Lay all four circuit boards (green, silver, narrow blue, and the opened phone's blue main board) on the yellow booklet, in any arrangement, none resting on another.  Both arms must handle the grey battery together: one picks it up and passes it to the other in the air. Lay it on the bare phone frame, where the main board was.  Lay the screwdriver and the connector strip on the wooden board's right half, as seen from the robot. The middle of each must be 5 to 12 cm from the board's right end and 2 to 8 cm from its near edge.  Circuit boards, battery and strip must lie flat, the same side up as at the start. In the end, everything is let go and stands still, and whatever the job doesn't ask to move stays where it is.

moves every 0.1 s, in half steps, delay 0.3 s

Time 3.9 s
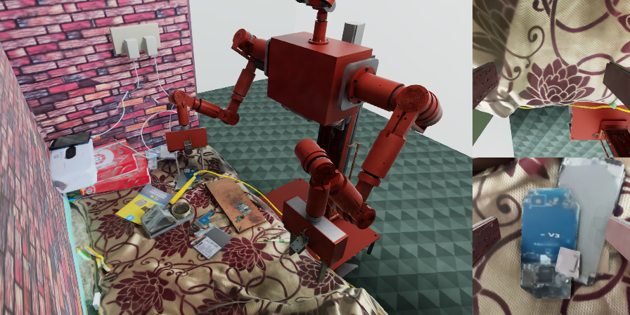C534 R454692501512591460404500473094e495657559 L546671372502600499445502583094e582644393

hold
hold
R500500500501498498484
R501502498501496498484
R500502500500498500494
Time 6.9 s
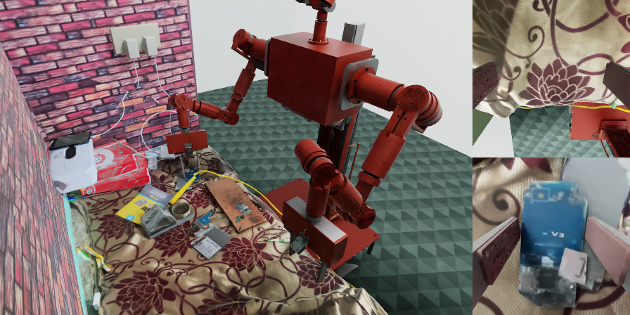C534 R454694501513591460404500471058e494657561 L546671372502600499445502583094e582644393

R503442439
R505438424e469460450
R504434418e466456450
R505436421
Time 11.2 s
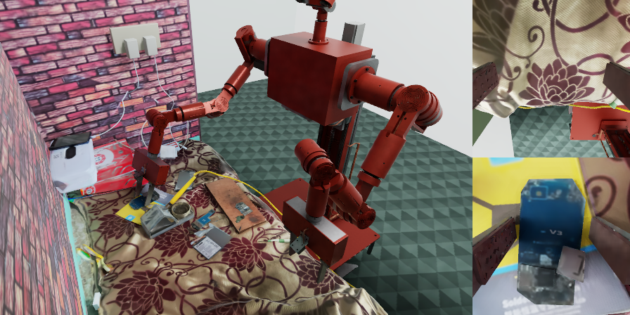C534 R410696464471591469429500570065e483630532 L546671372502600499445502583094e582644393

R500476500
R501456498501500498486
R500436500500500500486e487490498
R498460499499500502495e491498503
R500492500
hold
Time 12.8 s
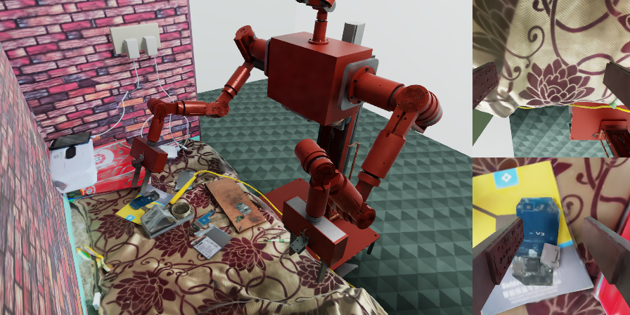C534 R407685469466587464429501570052e484637538 L546671372502600499445502583094e582644393

R618496493488462514500e539568582
R649502490489456509500e542560584
R671506493491454506500e542550581
R677506499493454503500e540538573
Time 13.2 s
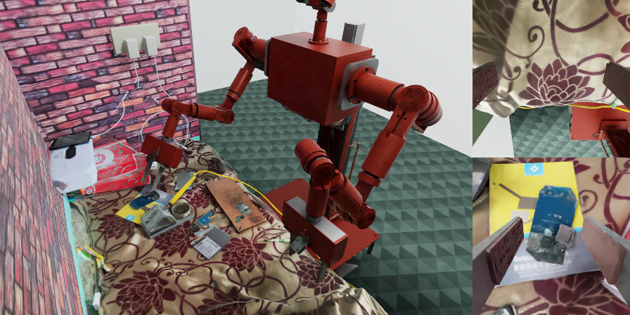C534 R420683470464578449417498556052e490652553 L546671372502600499445502583094e582644393

R664506504496458499500e535528562
R633504507495468497500e526520547
R580504506497482498500e516512530
R528502505500494500500e507504512
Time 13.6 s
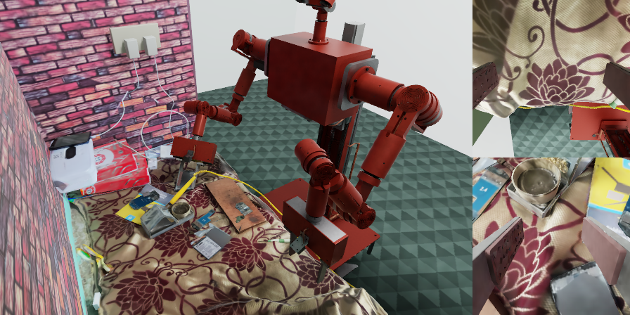C534 R456683469481573435403497525052e498662569 L546671372502600499445502583094e582644393

R506502502
hold
hold
hold
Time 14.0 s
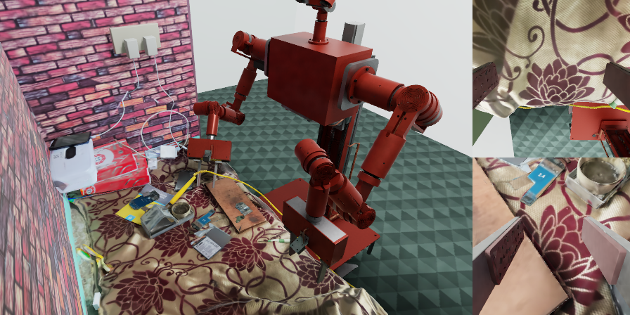C534 R471684470490572432401499513052e501664574 L546671372502600499445502583094e582644393

R501502491498500499500e501500498
R504508469493498500500e506500494
R509514443488498499500e512500489
R512522426484498499500e517498482
R516526419481498499500e521498480
R515528424484500499500e519498479
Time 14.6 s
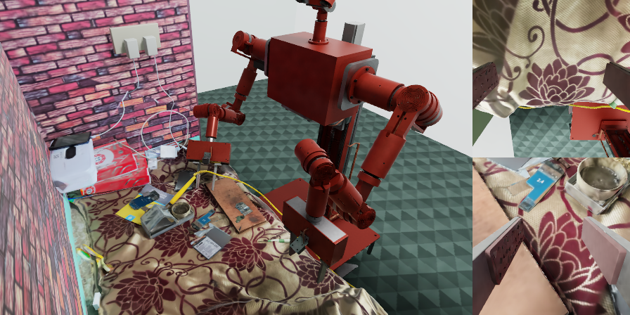C534 R471686465490570429401499513052e502664573 L546671372502600499445502583094e582644393

R516526434486502500500e516496480
R514522451489502502500e515498486
R509514472e508498491
R504504491e503500495
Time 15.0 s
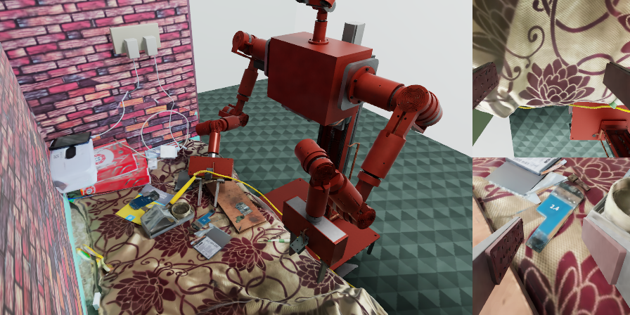C534 R474692449491561421401501513052e506664570 L546671372502600499445502583094e582644393

hold
hold
hold
hold
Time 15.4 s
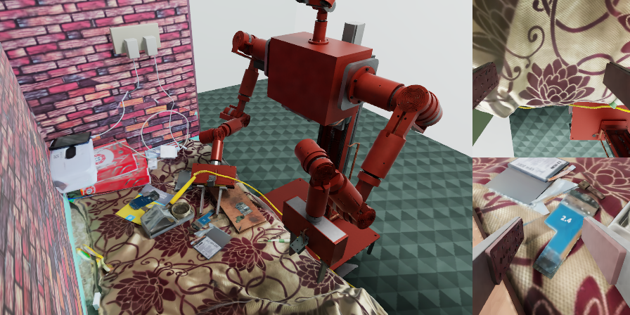C534 R476694444490558419401501513052e508664568 L546671372502600499445502583094e582644393

R498502499
R498502496
R497502498
R497502498
R497502498e482500505
R496502499e478500507
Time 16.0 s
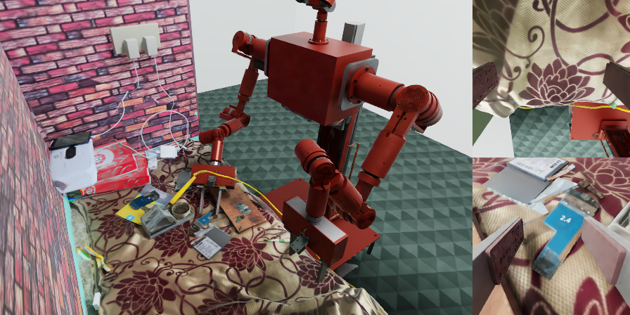C534 R475695444490558419401500513052e507663568 L546671372502600499445502583094e582644393

R496504499500498500500
R495502497
R495502497
R497502498
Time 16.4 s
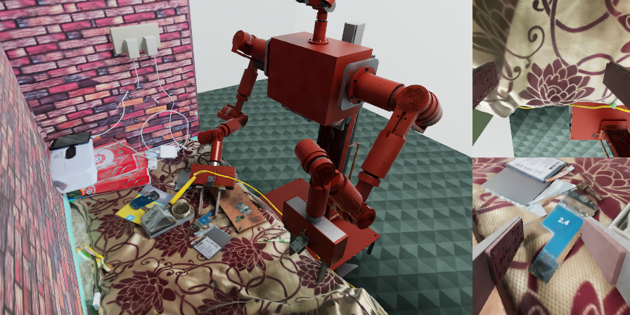C534 R475695443490558419401500512052e505663568 L546671372502600499445502583094e582644393

R496502499
R496502499
R497504498
R498504499
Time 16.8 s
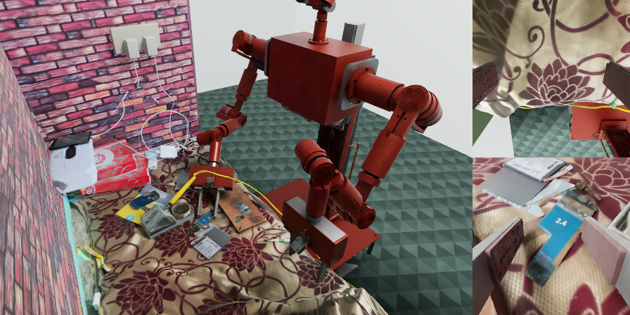C534 R474695442491558419401501512052e504663568 L546671372502600499445502583094e582644393

R500504500e488500507
R500506500e488500507
R497506501
R500504500
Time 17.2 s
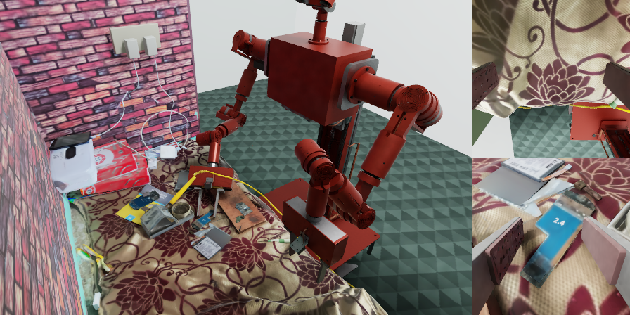C534 R473696442491558419401501512052e503663568 L546671372502600499445502583094e582644393

R500500500
hold
hold
hold
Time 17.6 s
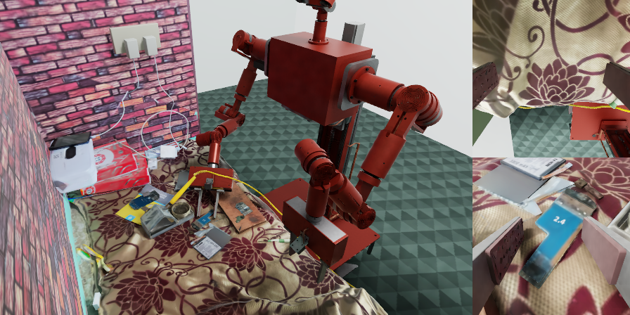C534 R473696442491558419401500512052e502663568 L546671372502600499445502583094e582644393

R500498500
R501496498
R491498506
R479498513
R477500513500500500490
R479500513500500500490
R487500508
R495500504500500500479
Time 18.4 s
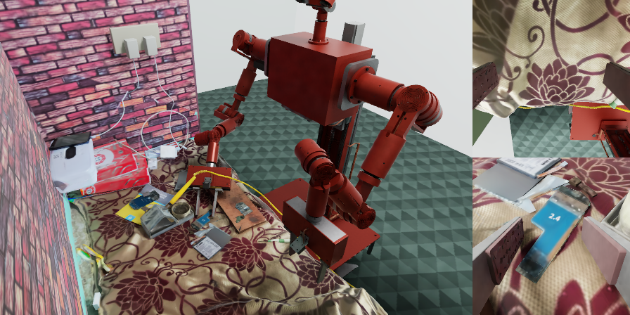C534 R471696444491558419401501512048e500663569 L546671372502600499445502583094e582644393

R497500501500500500480
R498500499500500500488
R500500500500500500488
R500500500500500500488
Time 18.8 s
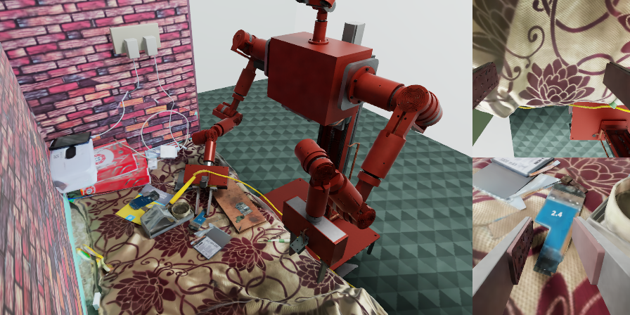C534 R469696445491558419401501512034e499663570 L546671372502600499445502583094e582644393

R500486500
R500474500
R517462511
R530452523
R519474515
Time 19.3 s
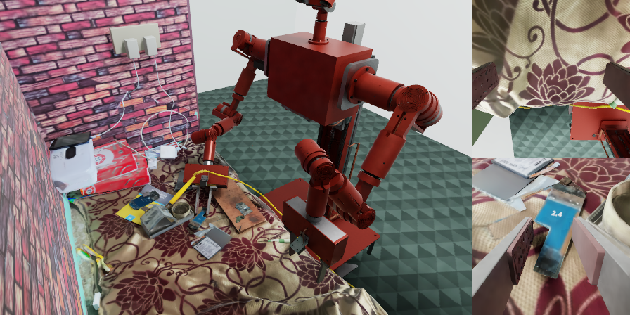C534 R469694445491558419401501511034e499663570 L546671372502600499445502583094e582644393

R505496503
hold
hold
hold
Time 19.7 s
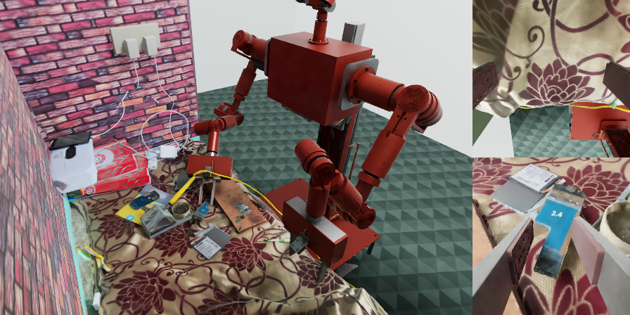C534 R473687448491558419401500511034e500664571 L546671372502600499445502583094e582644393

R501496503e504502501
R498484513497498498490e517504504
R495470525493498496490e530506506
R490462539492498494490e540506508
R483460554492498494490e549506509
R475460570491500496490e554504510
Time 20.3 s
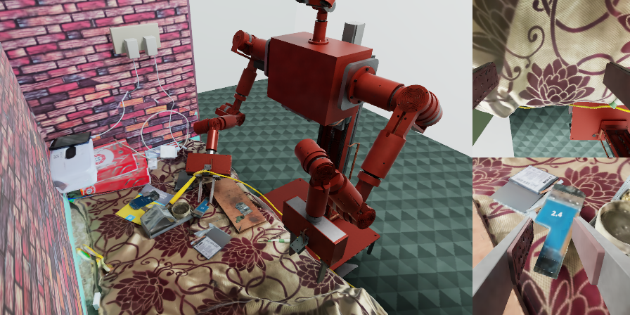C534 R472685450492557418401502511034e503664572 L546671372502600499445502583094e582644393

R472468585490500500490e557502512
R472478592492500502490e556500514
R471486594493502503490e548498511
R480494583497502505490e543498512
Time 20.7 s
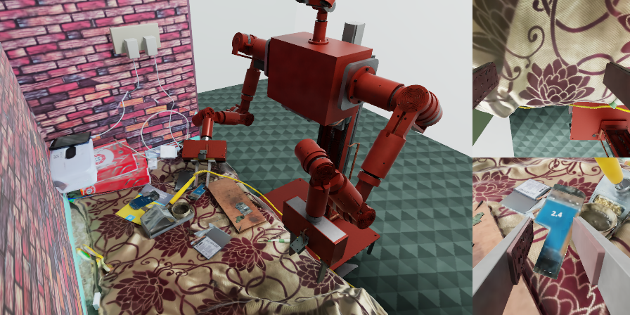C534 R467676463494551414401504509034e513665574 L546671372502600499445502583094e582644393

R487500566499504504490e532498510
R492500540e520498506
R497500515e508500503
hold
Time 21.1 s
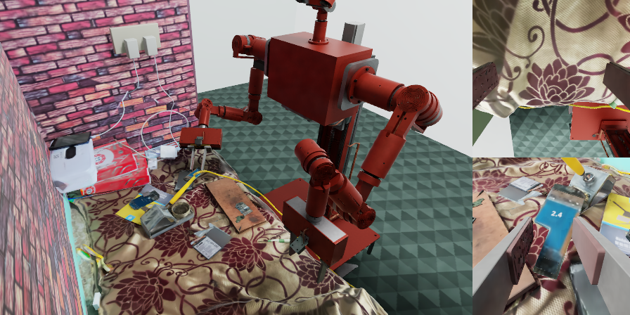C534 R462673482491547412401501510034e523665576 L546671372502600499445502583094e582644393

hold
hold
hold
R495502497e497500501
